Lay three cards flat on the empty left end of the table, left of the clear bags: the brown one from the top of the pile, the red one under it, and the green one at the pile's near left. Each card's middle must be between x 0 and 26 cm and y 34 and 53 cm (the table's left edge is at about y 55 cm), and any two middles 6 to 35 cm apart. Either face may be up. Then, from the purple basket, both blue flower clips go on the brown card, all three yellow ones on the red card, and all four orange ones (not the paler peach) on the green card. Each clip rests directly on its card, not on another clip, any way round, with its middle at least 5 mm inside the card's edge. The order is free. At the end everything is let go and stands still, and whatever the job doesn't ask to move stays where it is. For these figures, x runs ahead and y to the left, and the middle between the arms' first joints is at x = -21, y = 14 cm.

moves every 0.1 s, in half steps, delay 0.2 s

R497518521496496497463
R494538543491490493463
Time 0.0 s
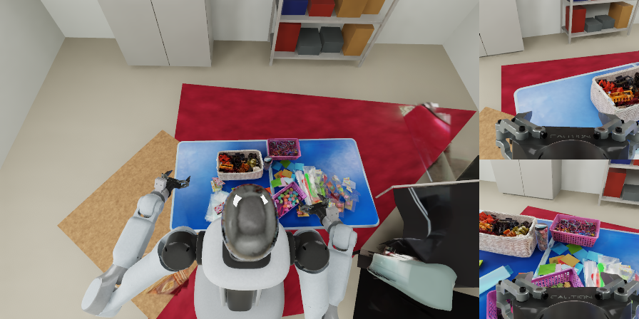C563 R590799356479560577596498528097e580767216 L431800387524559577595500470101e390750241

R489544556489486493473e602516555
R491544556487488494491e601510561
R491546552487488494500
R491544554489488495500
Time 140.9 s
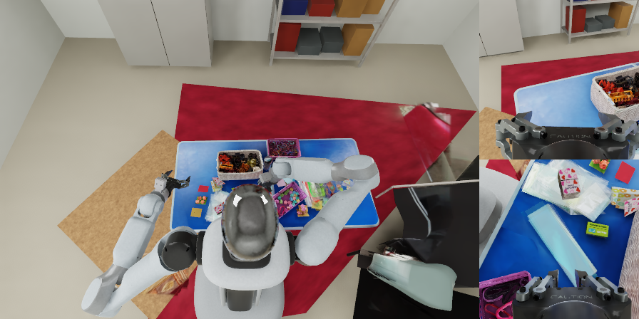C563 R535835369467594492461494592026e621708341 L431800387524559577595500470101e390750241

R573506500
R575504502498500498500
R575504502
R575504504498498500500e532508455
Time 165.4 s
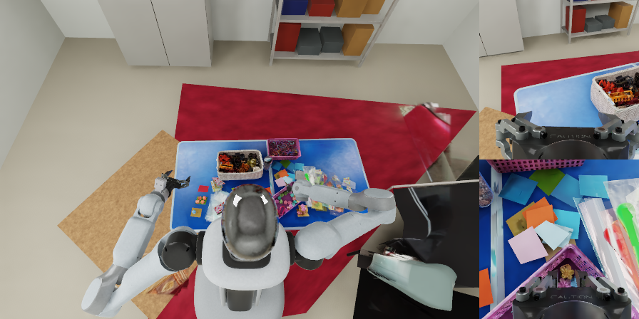C563 R585857385506594534600497492028e637727317 L431800387524559577595500470101e390750241

hold
hold
hold
hold
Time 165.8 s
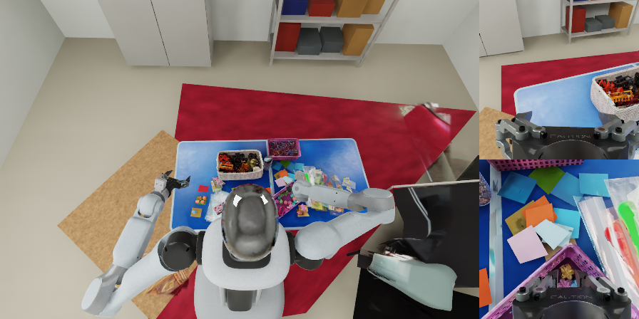C563 R585858385506594534600497492028e637727317 L431800387524559577595500470101e390750241

R500500500500500500482
R500500500500500500482
R500500500500500500488
R500500500500500500489
R500500500500500500489
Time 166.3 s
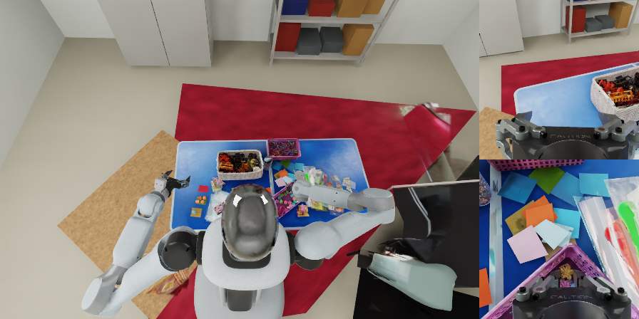C563 R585857385506594534600497492021e637727317 L431800387524559577595500470101e390750241

R500500500500500500489
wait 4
R500494500
R500488500
R500478500
R500470502
R498462502
R499458504
R490430503
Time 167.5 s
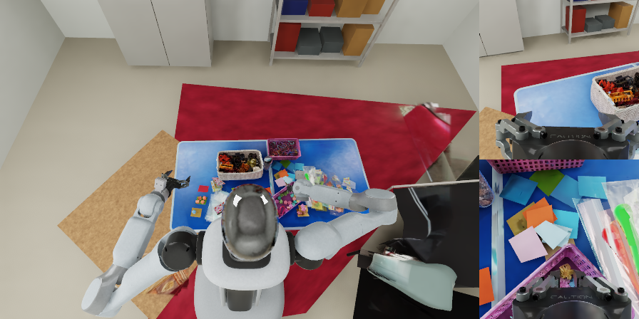C563 R585853384506594534600496492021e638724315 L431800387524559577595500470101e390750241

R480402505
R451420509502492502490
R430454507504482503490e496510503
R451482498502486502490e498516500
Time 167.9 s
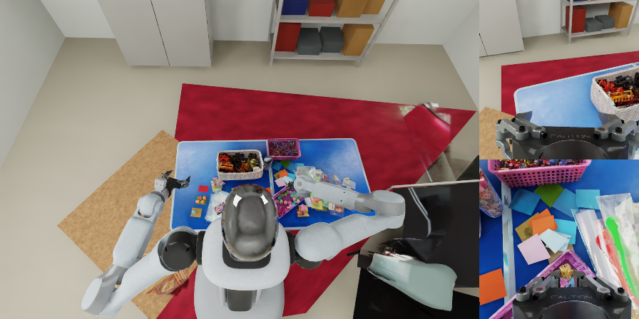C563 R580838385505594535600496495021e640721313 L431800387524559577595500470101e390750241

R453494496500490502490
R437498500500486502490
R424496502502482502490
R427498500502482500490
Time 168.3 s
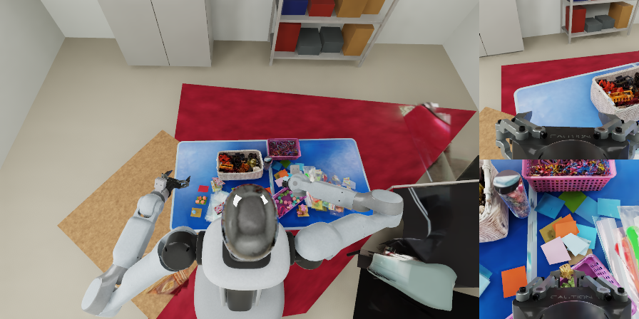C563 R570837385501593536600497503021e639723315 L431800387524559577595500470101e390750241

R427498498502482502490
R427500496502482502490e479530525
R429502495500482500490e477534525
R425500496500482502490
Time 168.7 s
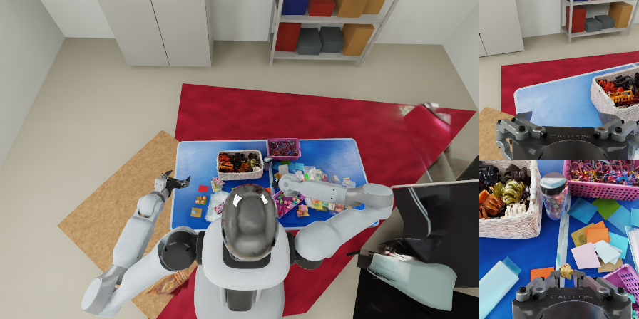C563 R554837385496593537598497518021e633728324 L431800387524559577595500470101e390750241

R428500502502482502490
R432502501502484500490
R432504501502484500490
R431506499502484502490
